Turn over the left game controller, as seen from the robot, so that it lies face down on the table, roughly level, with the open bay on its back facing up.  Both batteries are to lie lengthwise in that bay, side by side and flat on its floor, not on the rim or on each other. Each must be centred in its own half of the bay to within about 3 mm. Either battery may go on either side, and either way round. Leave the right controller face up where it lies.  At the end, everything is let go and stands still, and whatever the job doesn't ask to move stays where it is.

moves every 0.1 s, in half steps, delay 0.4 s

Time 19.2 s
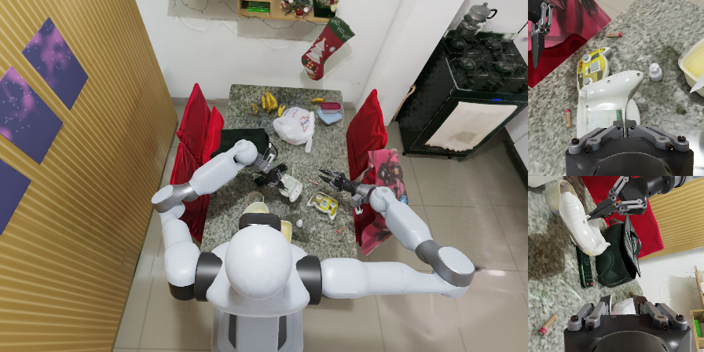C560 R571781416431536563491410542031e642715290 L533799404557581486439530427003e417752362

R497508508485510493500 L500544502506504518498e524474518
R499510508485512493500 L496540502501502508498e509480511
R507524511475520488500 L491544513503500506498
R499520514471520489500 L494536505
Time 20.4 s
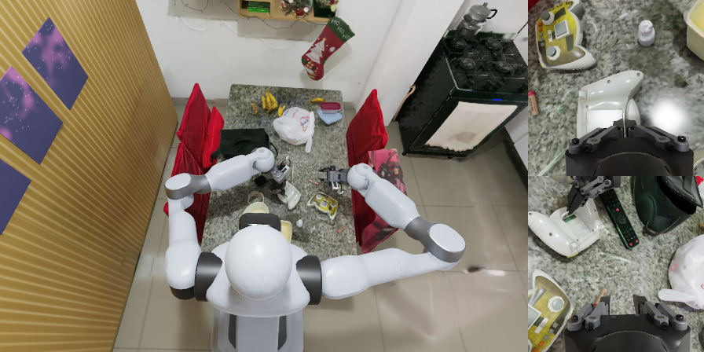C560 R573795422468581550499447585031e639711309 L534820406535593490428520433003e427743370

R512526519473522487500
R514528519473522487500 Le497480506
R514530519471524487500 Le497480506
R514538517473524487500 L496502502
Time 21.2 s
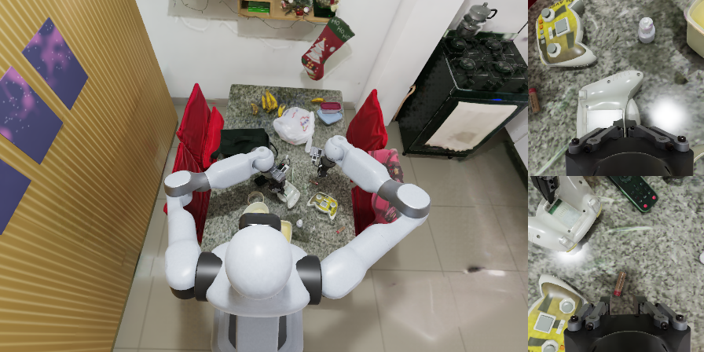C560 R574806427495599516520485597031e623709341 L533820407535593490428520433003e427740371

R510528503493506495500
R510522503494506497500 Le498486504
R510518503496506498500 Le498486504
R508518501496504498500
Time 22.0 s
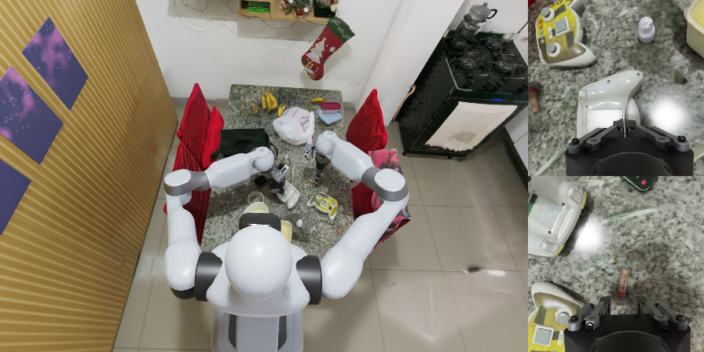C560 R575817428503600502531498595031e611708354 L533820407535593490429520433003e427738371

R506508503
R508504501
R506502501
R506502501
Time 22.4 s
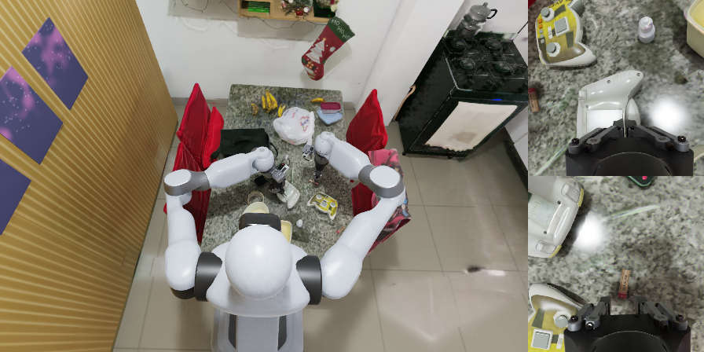C560 R575820428504600500532499595031e609707356 L533820407535593490429520433003e427738371

R506502501
hold
hold
hold
L500506500
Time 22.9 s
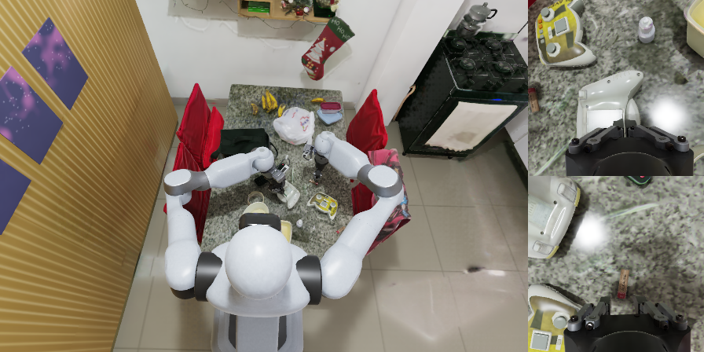C560 R576820429504600499533500594031e608708357 L533820407535593490429520433003e427738371

L500512500
L500510500
L500510498
L500508498
L502510498
L500512500
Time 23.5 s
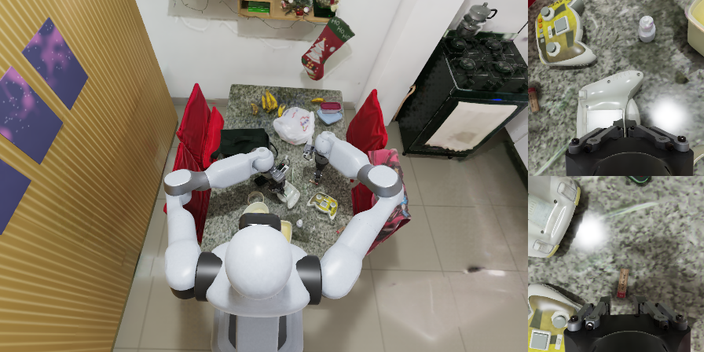C560 R576821429504600499533500594031e608708357 L533821407535593490429520433003e427738371

L502512500
L500512498
L500514496
L498516496
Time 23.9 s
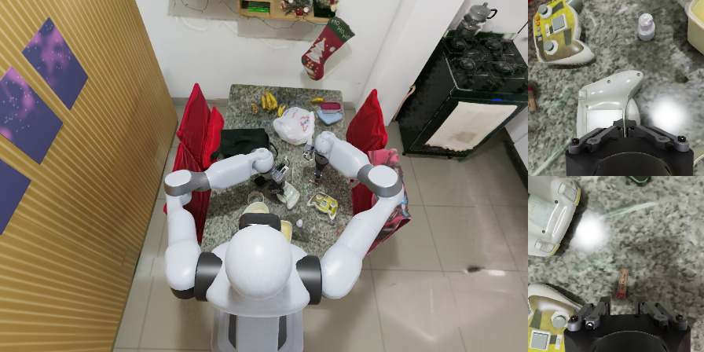C560 R576821429504600499533500594031e608708357 L533822407535593490429520433003e427739371

L500500500
L500500500500500500498
hold
hold
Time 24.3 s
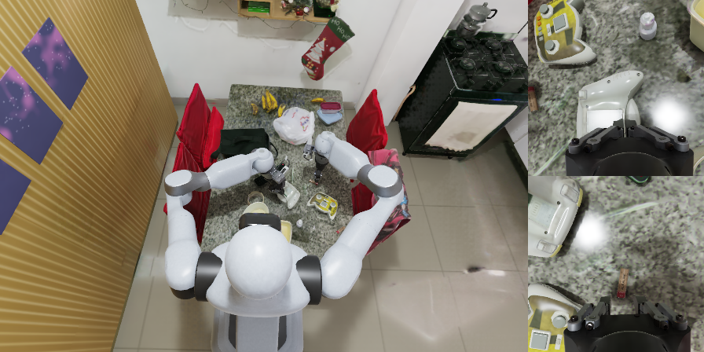C560 R576821429504600499533500594031e608708357 L533822408536593491429521433003e427739371

L500502498500500500517
L500502498500500500517
L500502498500500500514
hold
hold
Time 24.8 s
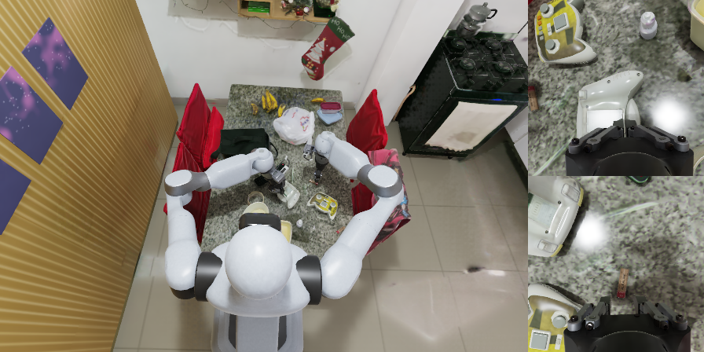C560 R576821429504600499533500594031e608708357 L533822408536593491429521433004e427739371

hold
hold
hold
hold
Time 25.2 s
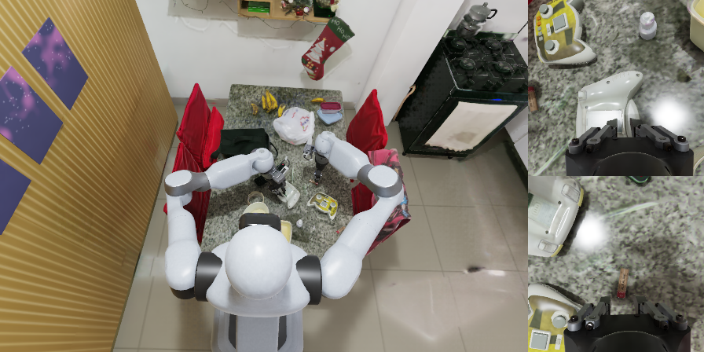C560 R576821429504600499533500594031e608708357 L533822408536593491429521433018e426738371

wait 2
L490472503
L480444504
L473414509
L473404507
L456410506
L442420504
L434442505500500500510
L436458502500502500510e448456481
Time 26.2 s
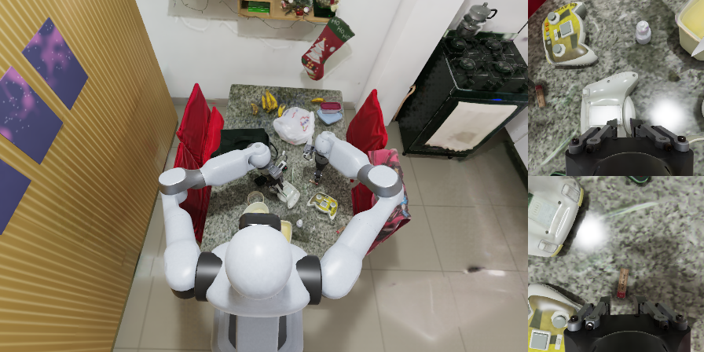C560 R576821429504600499533500594031e608708357 L529811408536593491429521433018e422734371

L434468501500502500507e448456479
L456482504
L458482500500500502506
L445478495500502500506
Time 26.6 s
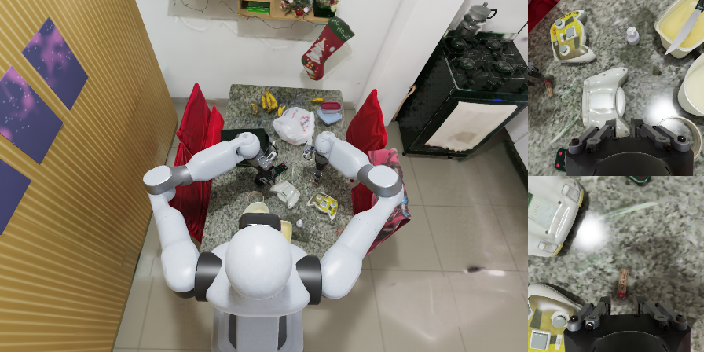C560 R576821429504600499533500594031e608708357 L518797409536593490429521433024e413727368

L430472505e453464473
L432470503500500500507e457460472
L432470503500500502506
L436474500
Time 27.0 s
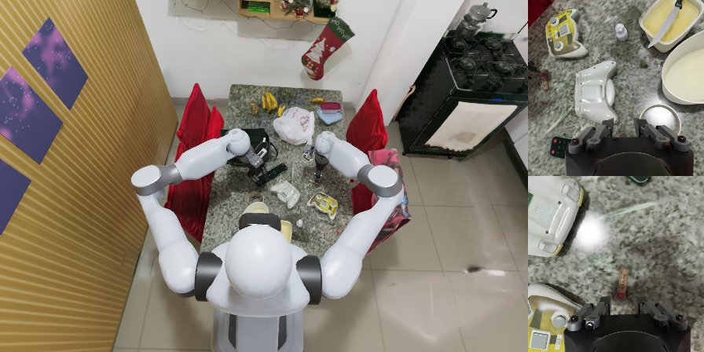C560 R576821429504600499533500594031e608708357 L507793409536593491428521433031e405721365

L456482500
L466484501500500500506e482470484
L470484499500500500506e484466485
L466486503
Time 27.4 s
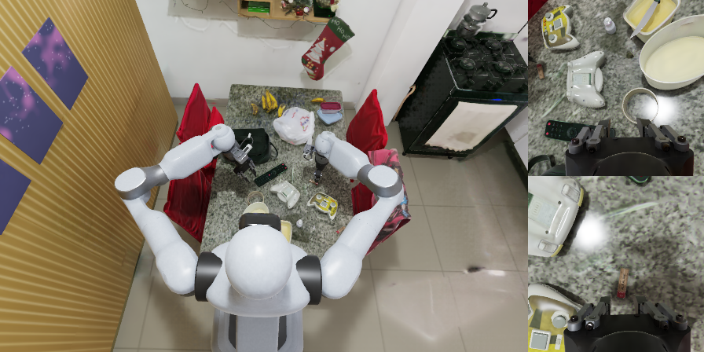C560 R576821429504600499533500594031e608708357 L494787410536593491429521433038e396716359

L474490501
L480492498
L482494498e495474492
L484494500e495468492
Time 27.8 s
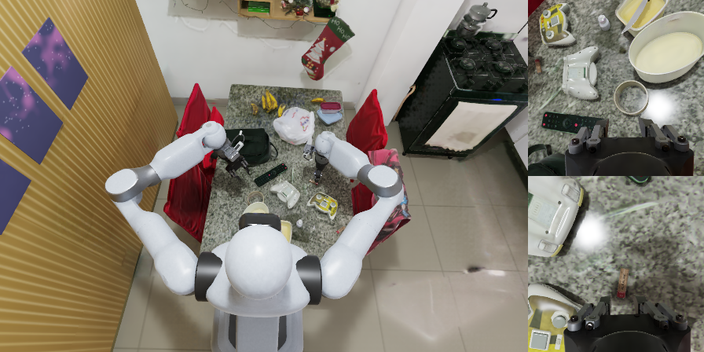C560 R576821429504600499533500594031e608708357 L486783411536593491429522433044e392711355

L482494502
L484494502
L486496499
L490498499e500482496
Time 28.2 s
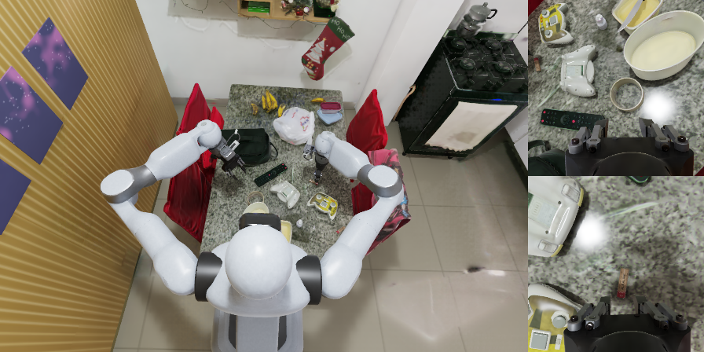C560 R576821429504600499533500594031e608708357 L483782410537593491429522433044e390709353

L496498498e502482500
hold
hold
hold
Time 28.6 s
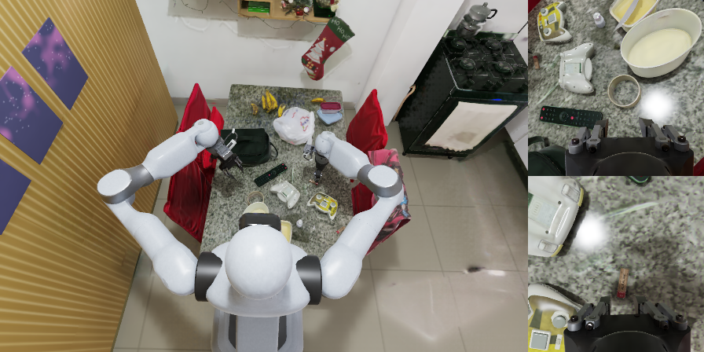C560 R576821429504600499533500594031e608708357 L480781411536593491429522433044e389707352

R498504500500504500500
R496508500500508500500
R496510502500508498500
R498508504502508498500
R498508504500508498500
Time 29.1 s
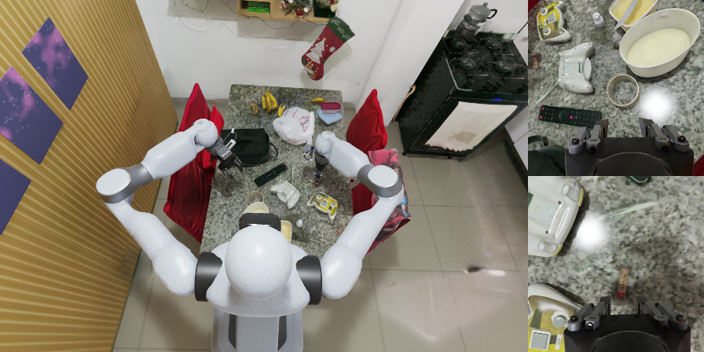C560 R576821428504600499534500594031e607707357 L480781411536593491429521433044e389705352

R500508502500508498500
R496508504500508498500e471478515
R500508502500508498500e471478513
R498508504502508498500
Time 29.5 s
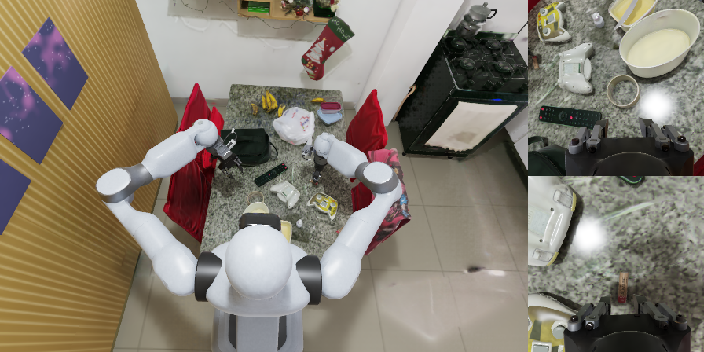C560 R575823429504600499540500592031e604704359 L480781411536593491429521433044e389705352

R500510502500508498500
R496510500e477490512
R498512500e473486513
R504510502
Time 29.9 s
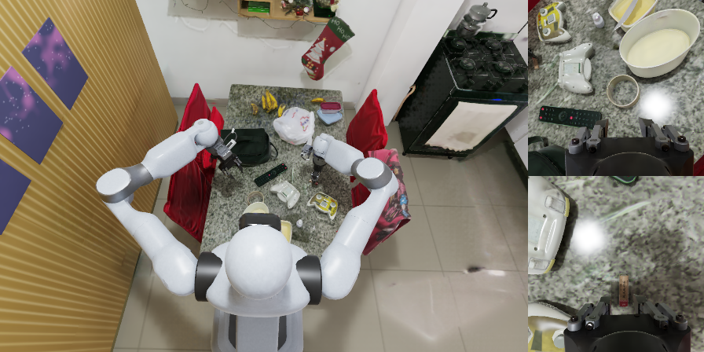C560 R574825429504600498546500589031e599701362 L480781411536593491429521433044e389705352

R504510502
R500510502
R498510500e471484511
R498510500e465478514
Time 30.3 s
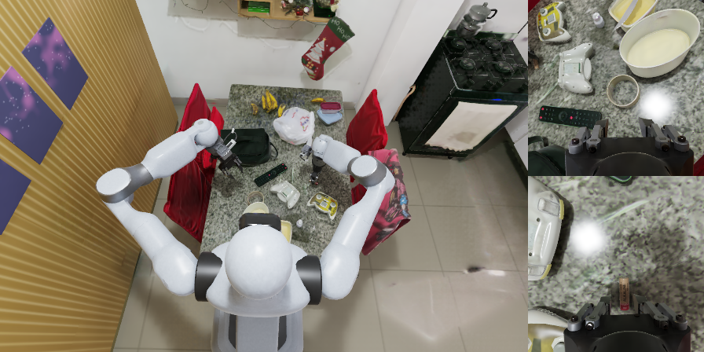C560 R574827429504600498548500588031e596699363 L480781411536593491429521433044e389705352

R506506501
R504506502
R498506502e477488508
R496508500e469486511
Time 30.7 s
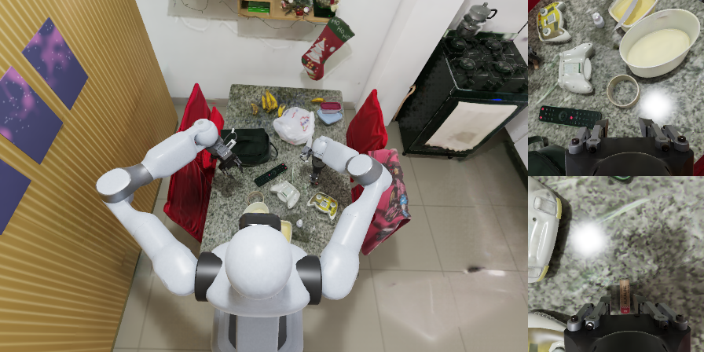C560 R573830429503600498548500587031e593699365 L480781411536593491429521433044e389705352

R500500500500500500500
R500500500
hold
hold
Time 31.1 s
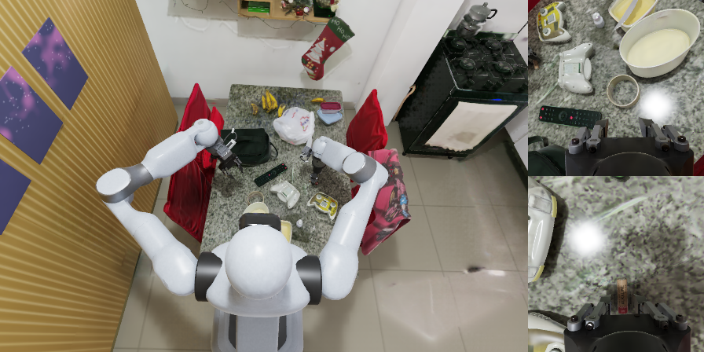C560 R574831430504600498549500587031e590697366 L480781411536593491429521433044e389705352

R500498500
R500494500
R500494500500500500479
R498496500500500500479e490492501
R498498498500500500485e490494503
hold
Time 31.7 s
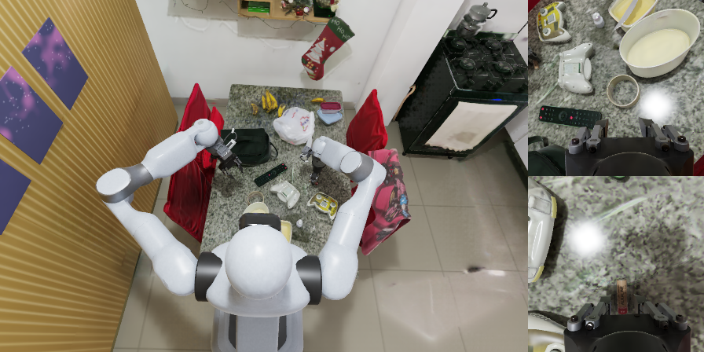C560 R574830430504600498549500587031e588696367 L480781411536593491429521433044e389705352

hold
hold
R498500500500498500506
hold
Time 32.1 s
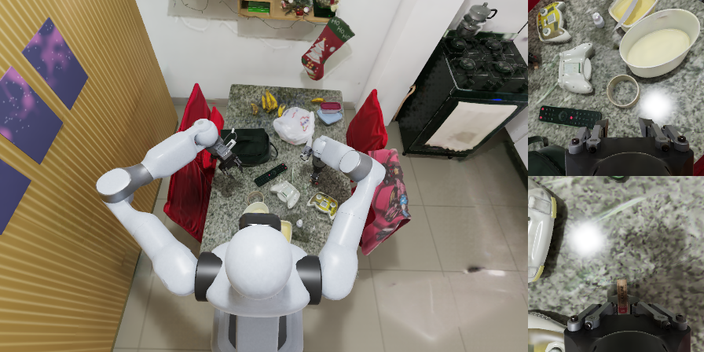C560 R574830430503600498549500587014e587695367 L480781411536593491429521433044e389705352

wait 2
R500468500500498498500
R500436500500496498500
R494422503502488498500
R492430497502482496500
R479448488501474494500e465444489
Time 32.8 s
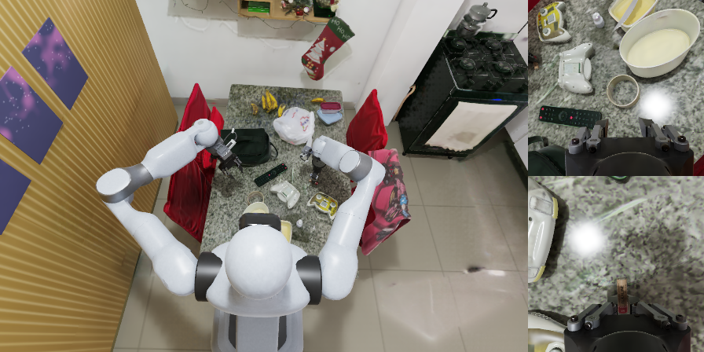C560 R574829429504600498548500587014e587694366 L480781411536593491429521433044e389705352

R471460487501470492500e457448492
R466472481499466490500
R466478481499464490500
R460486480501464490500
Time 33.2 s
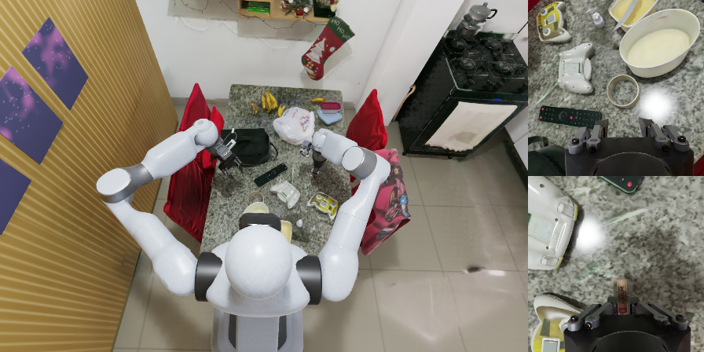C560 R572815429506600499539498592014e585684363 L480781411536593491429521433044e389705352

R458492480501464490500
R456498478499464492500e486488497
R454500480501464492500e494494499
R452502479501464492500
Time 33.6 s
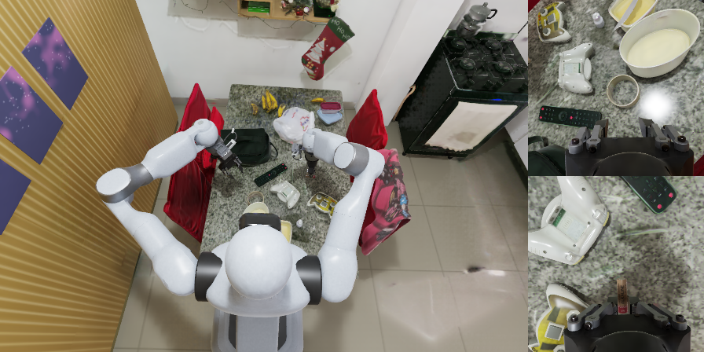C560 R566809427513599502516496599014e577675362 L480781411536593491429521433044e389705352

R450500479499464492500
R448500479499462492500e488496501
R452500481501462492500e498502502
R447504475499464494500
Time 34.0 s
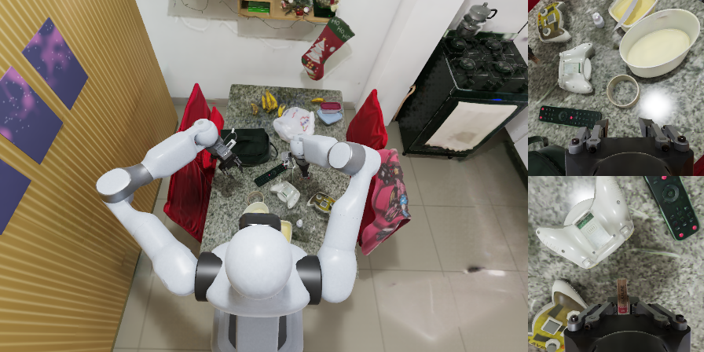C560 R558809423519598508489494599014e573672362 L480781411536593491429521433044e389705352

R451502477499466492500
R469500487499478494500e504508504
R475504490502480496500e519516506
R475510488500480498500
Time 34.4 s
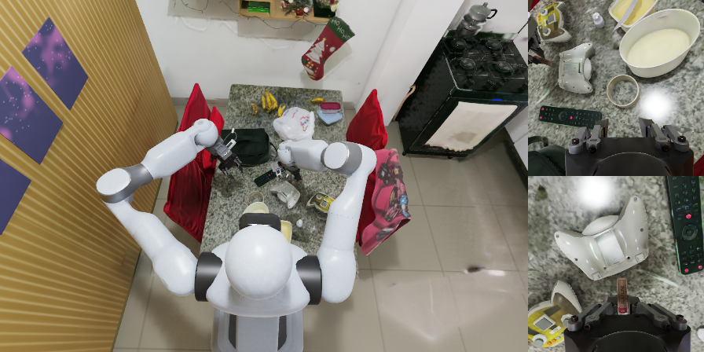C560 R549809420523596514463495593014e570671362 L480781411536593491429521433044e389705352

R470508485500480496500
R481510492500484496500e509518509
R489512495500486498500e523526510
R491516495500490500500
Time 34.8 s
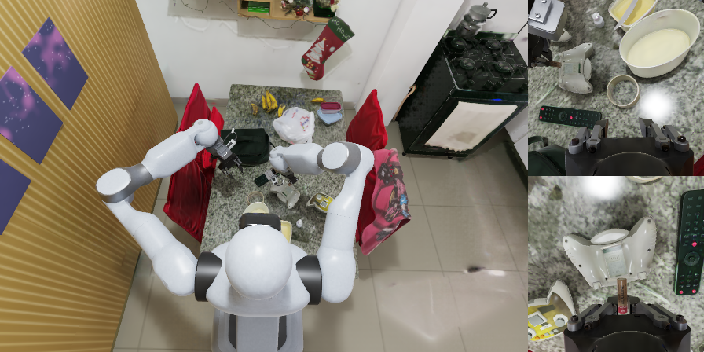C560 R543809417524595519447497585014e569672362 L480781411536593491429521433044e389705352

R491514495500490498500
R494514497500490498500
R496514496500490498500e521526508
R498512496500492498500e527530509
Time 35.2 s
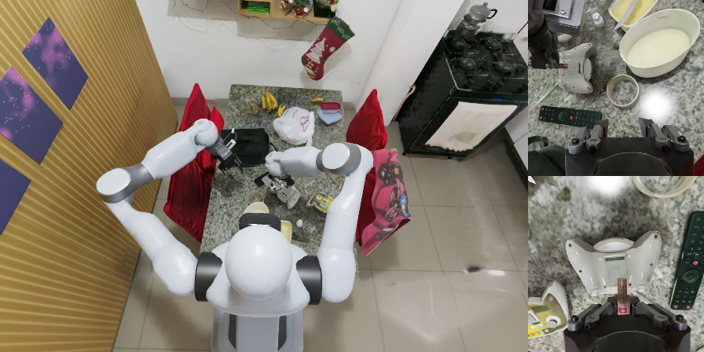C560 R540811416525594522437499578014e569674364 L480781411536593491429521433044e389705352

R493510495
R496502496
R498500500
hold
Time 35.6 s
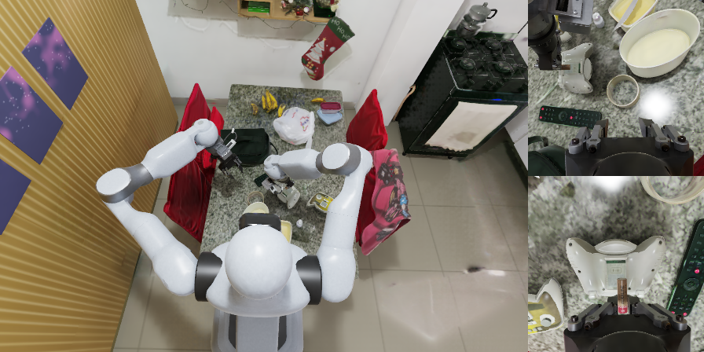C560 R539813416525594524432500573014e570677365 L480781411536593491429521433044e389705352

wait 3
R498510496
R495520492
R495518492
R495516494e513526509
R496514498e517530508
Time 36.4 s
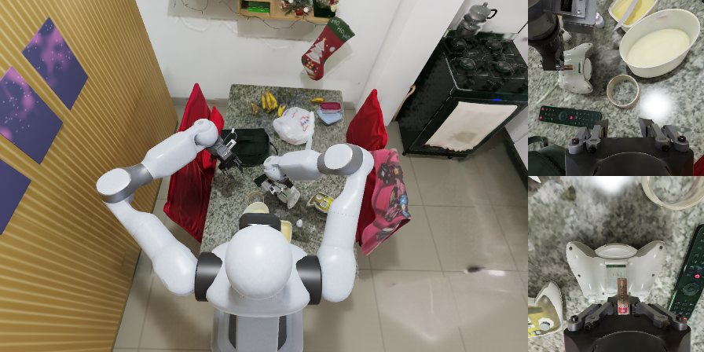C560 R538814415525594524431500573014e572679365 L480781411536593491429521433044e389705352

R496514496
R496508496
R496508496
R493508495496500502500
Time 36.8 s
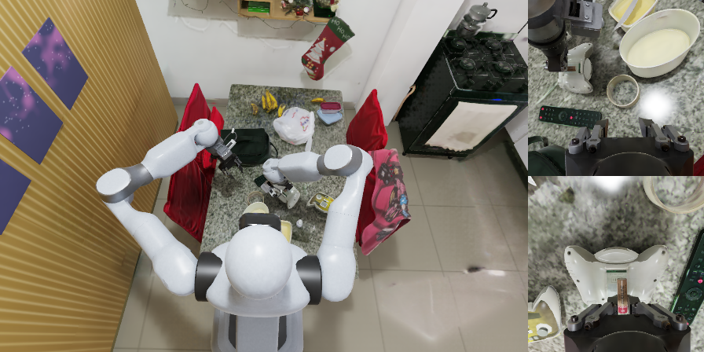C560 R538817415525594524431500573014e573682367 L480781411536593491429521433044e389705352

R491508493494500505500e520520502
R496506498495502507500e532524501
R498510498493502509500
R498506500495500507500
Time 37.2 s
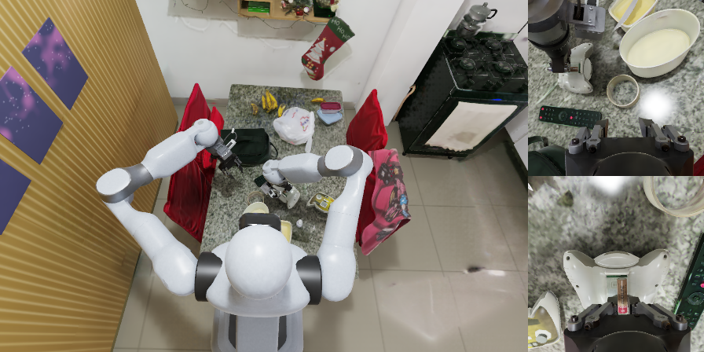C560 R537819414524594523431500573014e574685367 L480781411536593491429521433044e389705352

hold
R498500500500500500514
R500500500500500500506
hold
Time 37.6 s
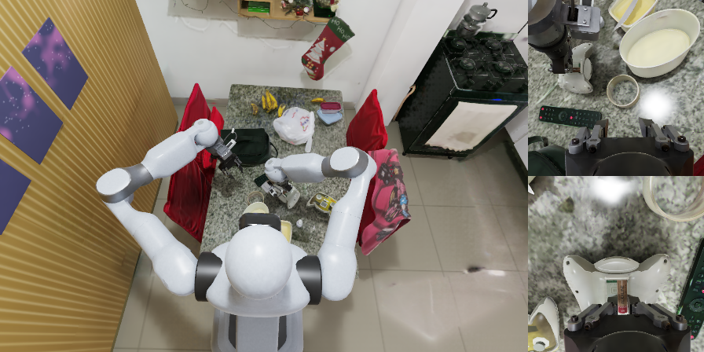C560 R536821413520596519432500573014e578688367 L480781411536593491429521433044e389705352

hold
hold
hold
hold
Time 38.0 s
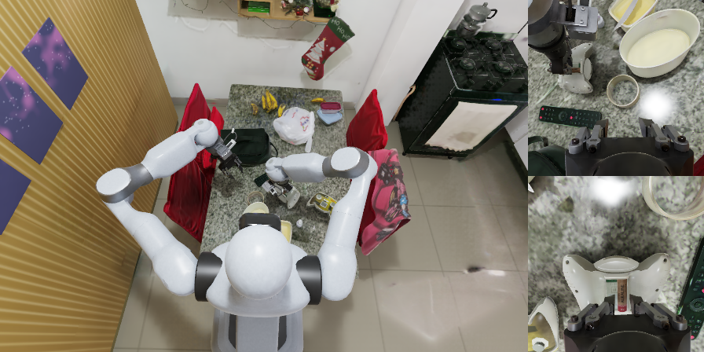C560 R536821414520596519432500573021e579688367 L480781411536593491429521433044e389705352

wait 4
R502470498
R506440495498502502500
R521434484498502504500
R537448472496504504500
R550474457494504505508e571486463
R558490456496504504508e574498460
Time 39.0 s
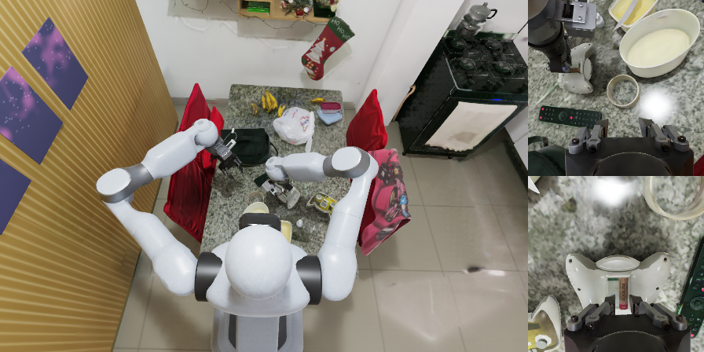C560 R537817413520596518432500573020e581686366 L480781411536593491429521433044e389705352

R558498452496502504507
R558498454496502504500
R560500454
R558500454496502502500
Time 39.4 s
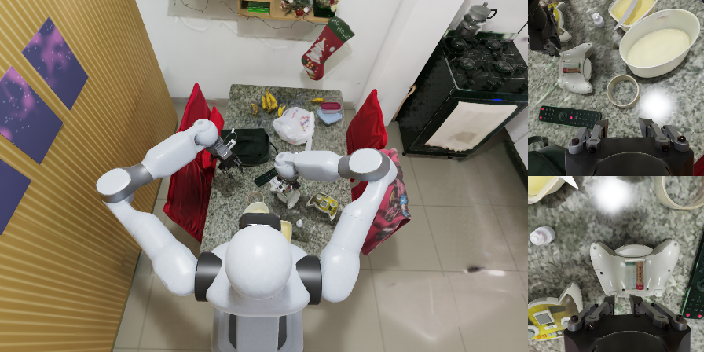C560 R545808408517597516434499575023e591680359 L480781411536593491429521433044e389705352

R556500452496502504500
R560500454496504504500e567510443
R562500452e567514441
R537500468
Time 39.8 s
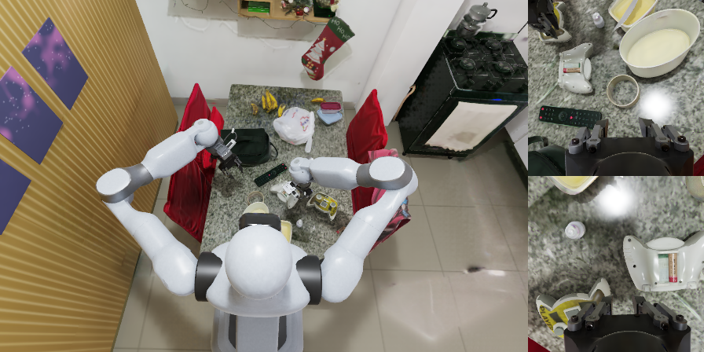C560 R556808399515598513435499576028e604679350 L480781411536593491429521433044e389705352

R535500468498502502500
R548500461496502502500
R562502452496504502500
R537500470
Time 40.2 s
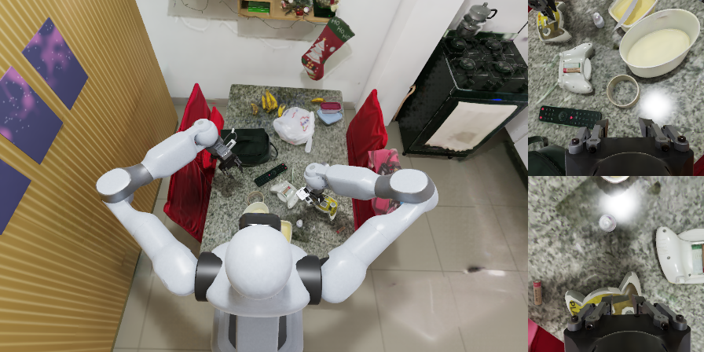C560 R568808391513599511437499578028e616681339 L480781411536593491429521433044e389705352

R535502468498502502500e537520448
R549504463498500504500e547530431
R556508454496504504500
R556508454496504502500
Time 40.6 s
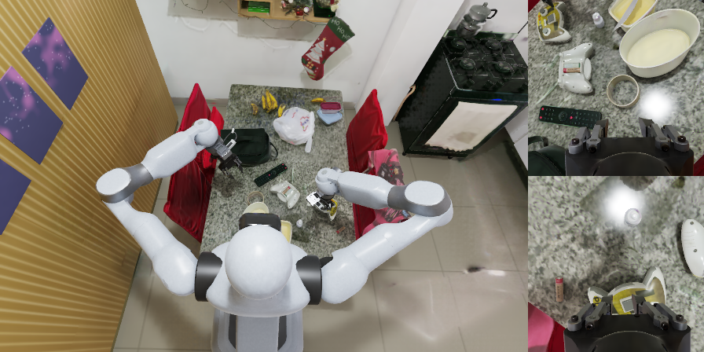C560 R577808384511599509439500579028e624682329 L480781411536593491429521433044e389705352

R556510454496502504500
R556514454e543560407
R533508473
R522514478498504504500
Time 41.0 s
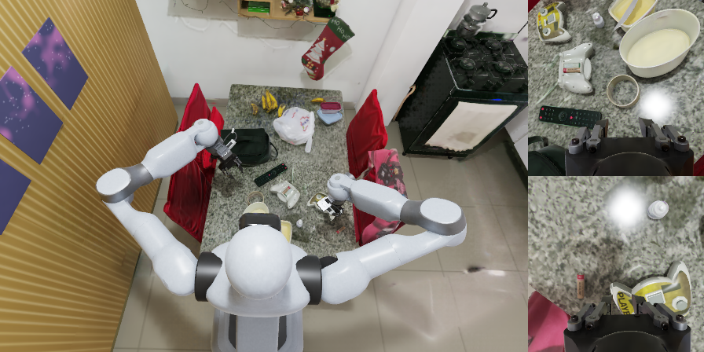C560 R587809377509599508439500580028e632687316 L480781411536593491429521433044e389705352

R528518479
R532522475496504502500
R522514484
R515518492
